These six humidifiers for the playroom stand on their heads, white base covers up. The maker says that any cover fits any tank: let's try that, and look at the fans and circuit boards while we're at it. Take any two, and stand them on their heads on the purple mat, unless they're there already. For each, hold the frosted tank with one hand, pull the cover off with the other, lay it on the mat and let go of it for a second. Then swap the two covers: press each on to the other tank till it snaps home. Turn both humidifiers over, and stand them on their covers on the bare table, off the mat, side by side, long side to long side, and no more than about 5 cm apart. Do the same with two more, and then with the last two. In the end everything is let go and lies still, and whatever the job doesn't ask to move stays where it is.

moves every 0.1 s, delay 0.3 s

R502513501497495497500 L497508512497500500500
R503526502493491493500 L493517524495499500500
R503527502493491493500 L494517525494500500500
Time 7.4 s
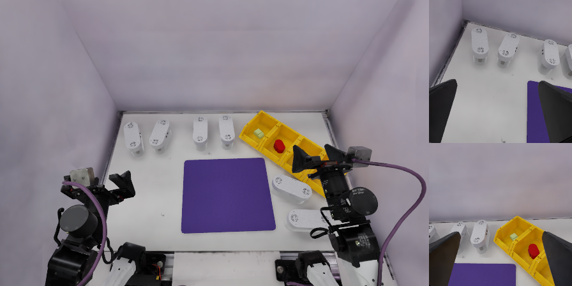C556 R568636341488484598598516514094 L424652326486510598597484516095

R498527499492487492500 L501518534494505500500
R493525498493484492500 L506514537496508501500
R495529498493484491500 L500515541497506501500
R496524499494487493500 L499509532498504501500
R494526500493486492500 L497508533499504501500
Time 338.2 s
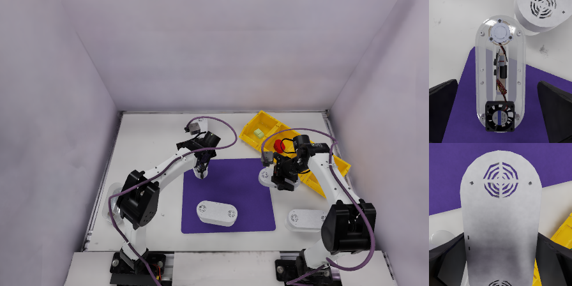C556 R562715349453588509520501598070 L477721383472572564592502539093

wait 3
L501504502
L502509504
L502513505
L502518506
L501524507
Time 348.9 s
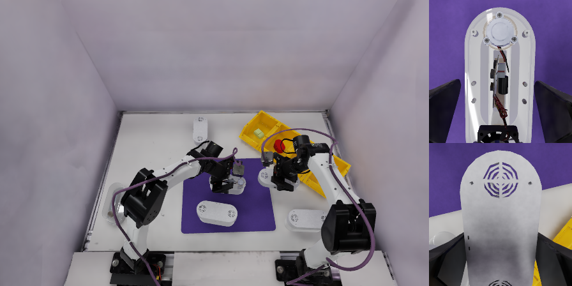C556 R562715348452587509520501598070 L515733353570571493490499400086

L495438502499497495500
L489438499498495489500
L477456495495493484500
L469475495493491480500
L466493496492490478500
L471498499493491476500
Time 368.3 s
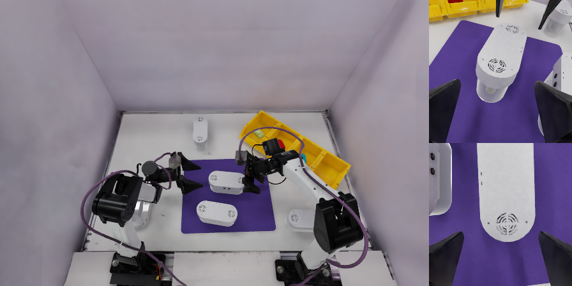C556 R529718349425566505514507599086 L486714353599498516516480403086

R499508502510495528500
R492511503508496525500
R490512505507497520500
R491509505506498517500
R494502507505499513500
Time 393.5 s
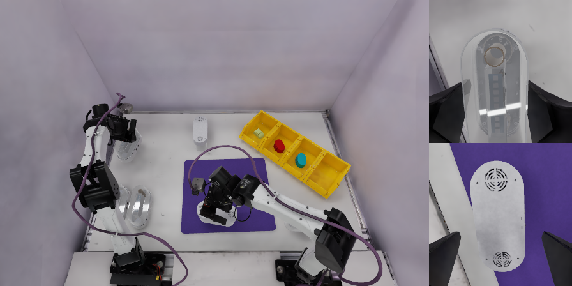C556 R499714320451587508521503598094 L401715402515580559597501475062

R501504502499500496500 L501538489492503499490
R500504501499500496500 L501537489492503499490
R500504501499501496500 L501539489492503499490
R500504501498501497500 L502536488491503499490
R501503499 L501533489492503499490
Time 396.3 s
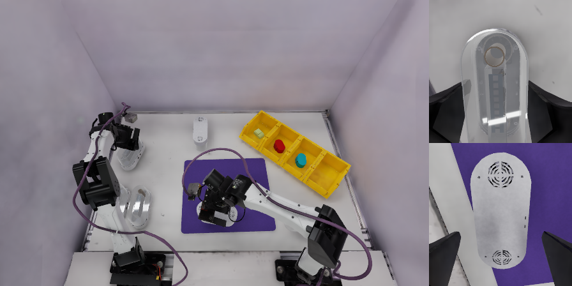C556 R500717319459591507517500599094 L401729399516584552596499472062

L501498502
R499505501 L501501502
R500511501501499500500 L501503502
R500518501 L501506502
R502526500 L501508501
R504530498 L501510501
R504529498 L501512499
R503526498 L502511498499500499518
R504524498 L502510496499500499518
R505523498499499497500 L503511495498500499518
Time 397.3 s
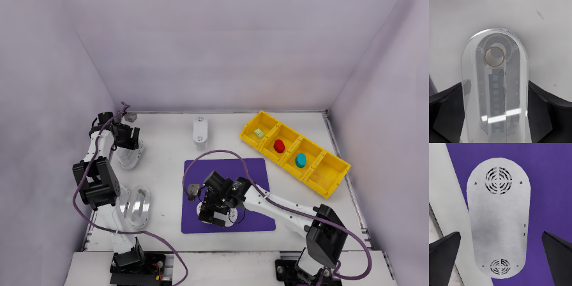C556 R499720320457590508517499599094 L401728401515583554596500472062

R505522497498499497500 L503512494
R506520497498499496488 L503504492497500499500
R506519497498499496488 L503496491496500499500
R507518496498499496460 L503481491496500499500
R507517496498499496460 L503469491496500499500
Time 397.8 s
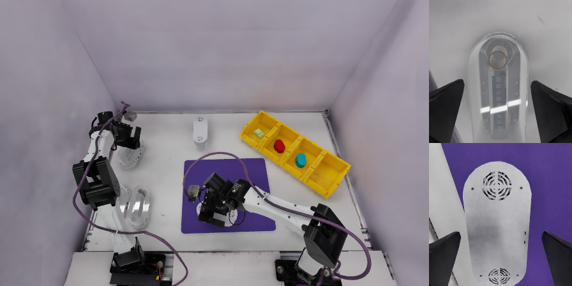C556 R499723320455589509517498599093 L400727402515582556596501472078

R508517496498499496460 L503466491496500499500
R509517498499500495460 L504473487495500498500
R509517498499500495460 L505482484493500498500
R508516498499500495460 L505488483493500498500
R508516498499500495490 L504491484493500498500
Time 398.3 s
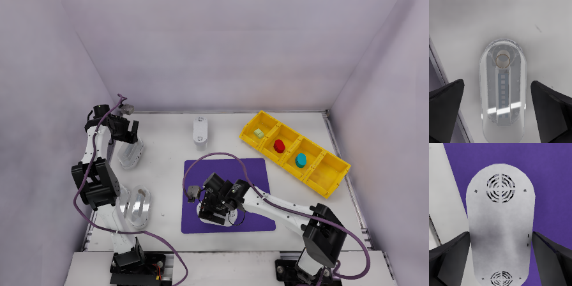C556 R498723320455589508516500599070 L400717404515580558596503472078

R508516498499500495490 L504495485494500498500
R508516498498500495490 L504496486494500498500
R508516498498500496490 L503498487494500498500
R508516498498500496490 L503497489494500499500
R508516498499500495490 L502498490495499499500
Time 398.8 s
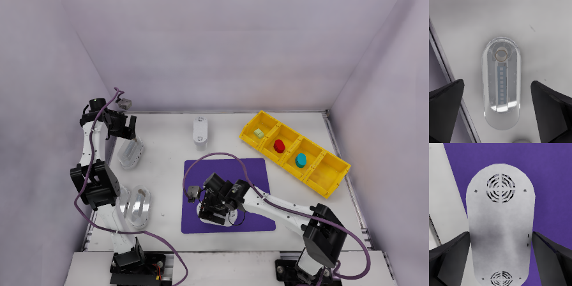C556 R498723320455589508516499599070 L400709403515581557596502472078

R508516498499500495490 L502503489494499499500
R508516498499500495490 L503510489493499498500
R508516498498500495490 L502511489493500498500
R508516498498500495490 L502510491494500499500
R508516498498500495490 L502512491494499499500
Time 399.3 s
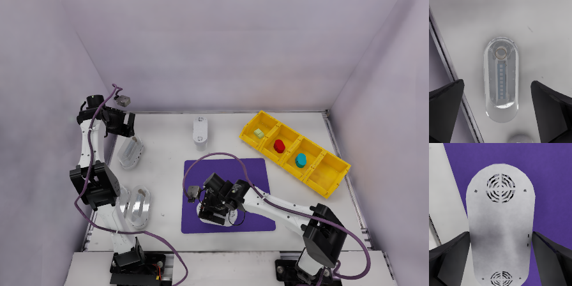C556 R498723320455589508516499599070 L401704403515581557596502472078

R508516498499500495490 L502514491494499499500
R508516498499500495490 L501513492494500499500
R508516498499500495490 L501512493495499499500
R508516498498500495490 L501512495496500499500
R508516498498500496490 L500510497
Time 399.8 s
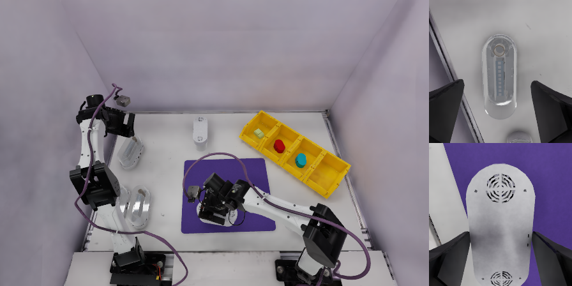C556 R498723320455589508516499599070 L401704402516581556596501472078

R508516498498500496490 L500509498
R508516498499500495490 L499507499
R508516498499500495490 L499505500
R508516498499500495490 L499505500
R508516498498500495490 L499504500
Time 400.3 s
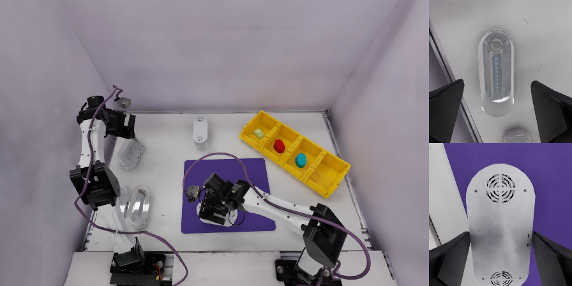C556 R498723320455589508516499599070 L401705400516583554596500472078

R508516498498500495490 L499503501
R508516498498500495490 L499501501
R508516498499500495490
R508516498499500495490 L499498501
R508516498499500495490 L499498501
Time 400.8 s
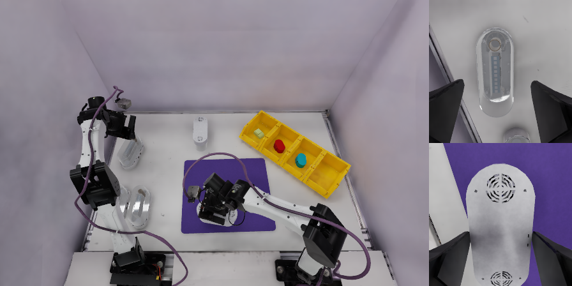C556 R498723320455589508516499599070 L401707400517583553596499472078

R508516498498500495490 L499498501
R508516498498500496490 L499498501
R508516498498500495490 L500498501
R508516498499500495490 L500498501
R508516498499500495490 L500498501
R508516498499500495490 L500498501
R508507498498500495490 L500498501
R508498498498500495490
R507485499495502499490 L500498501
R506473501492505502490
R503467506487508507490
R496462514484511513490
R490463520482513518490 L507495493500498493500
R486467521481514519490 L515492486500495485500
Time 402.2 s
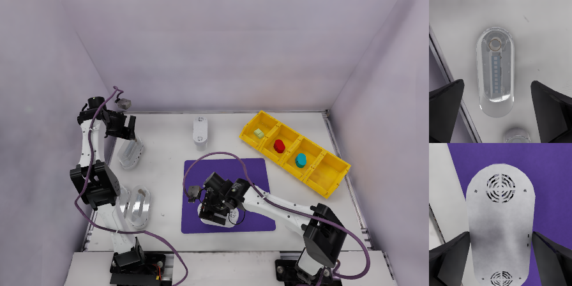C556 R500721319456590504518504598070 L401707400517583553596499472078

R483470519480513520490 L523489478500494478516
R481470519479513521490 L528481474501493473516
R479467520480513523490 L531470475503492472512
R477464523481513524490 L533465477505492471500
R475461525482513525490 L535468477504493470500
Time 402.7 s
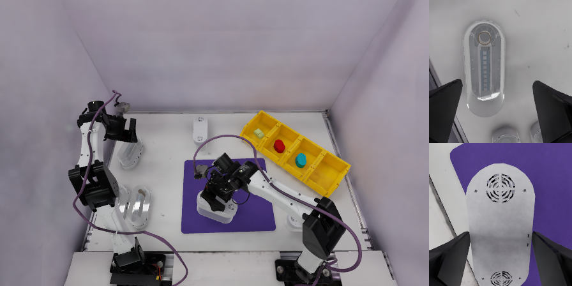C556 R498715327444583497532525591070 L404710396524583550596487477087

R474459526482512526490 L535472476503493469500
R475458526482512526490 L535473477503493469500
R476457526482512527490 L534473477503493469500
R476455527482512527490 L534471477504493469500
R476454528483512527490 L533470478504494469500
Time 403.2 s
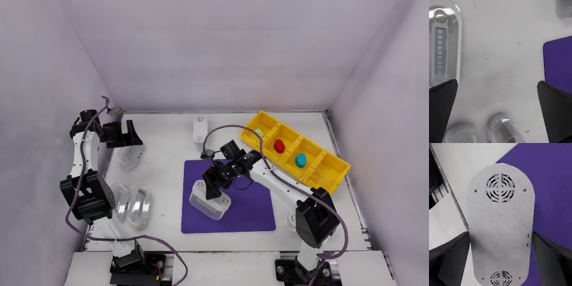C556 R494711336429570492542551575070 L413704386542572555590457487093

R477454528483512527490 L532469478504494469500
R479454528483512527490 L532470479504494469500
R481455526484511527490 L532470478504494469500
R484458524484510526490 L531470478504494469500
R486463523484509524490 L529468479504494469500
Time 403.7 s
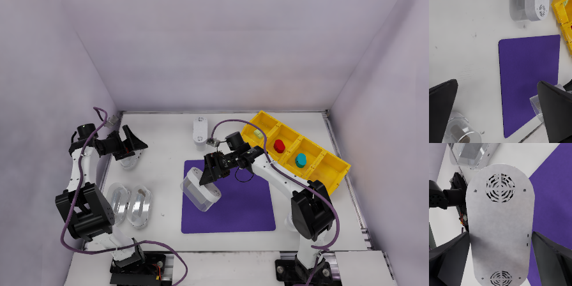C556 R487705346415552495542574553070 L423699377557555561571430497093

R487463523484509523490 L528468479504494470500
R489463524485509523490 L527469479504494470500
R490461524486509523490 L527469479504495470500
R491460524488509522490 L527469483504496472500
R493461522489509521490 L525470487505497475500
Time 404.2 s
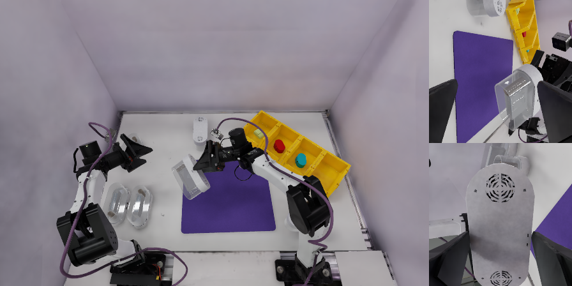C556 R481699355405532503532591528070 L434695368564534569543410504093

R495463519492508518490 L523472491505498480500
R497466518494508516490 L521476494505499484500
R498469517496507514490 L518479498504498488500
R499472516498507512490 L515484501504498491500
R500475514499506511490 L512488502503497493500
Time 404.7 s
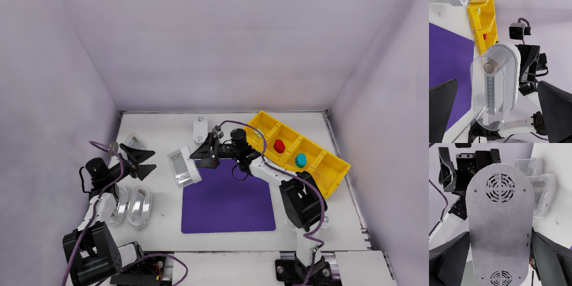C556 R477693361402516510517598507070 L441690361566513574514401506093

R500476513499506510490 L510490502503496494500
R500476513500506510490 L510492502502496495500
R500477513500506509490 L510494502502496495500
R501478510501504508490 L507494502502497496500
R501478508503503507490 L504494502502497498500
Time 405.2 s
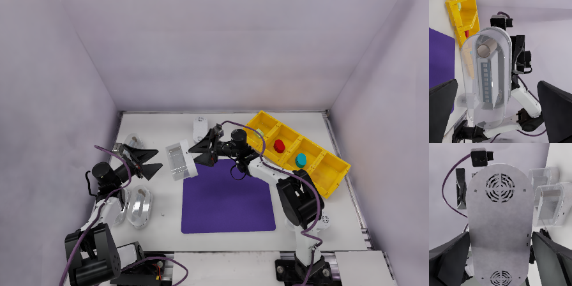C556 R476690365402509515509600498070 L447686361567505574503400504093

R502478506504503506490 L502495502502497499500
R502478505505502506490 L502497502
R502478505506502506490 L502497501
R502478505506502505490 L502498501
R502480504506502505490 L502498500
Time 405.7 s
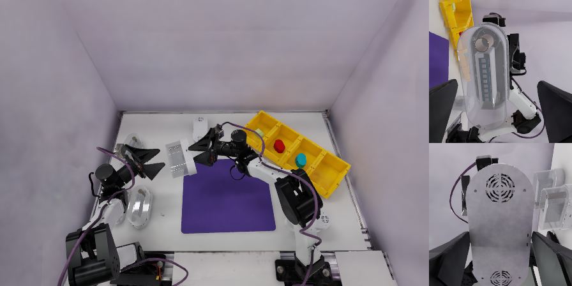C556 R475690367402508517507600493070 L448685361565502576500400504093

R502483504505502504490
R502485503504501503490
R502489502503501502490
R502491502
R501492501
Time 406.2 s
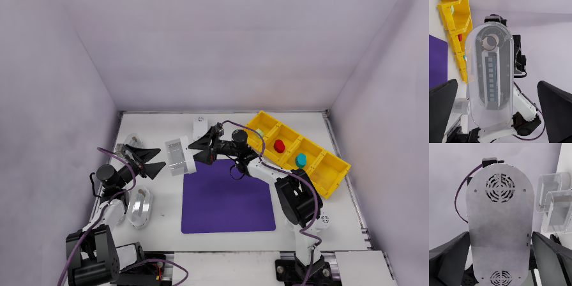C556 R475687367402503518503600496070 L449684361564501577500400502093

R501493501
R500493500
R500494500
R500494500
R500494500
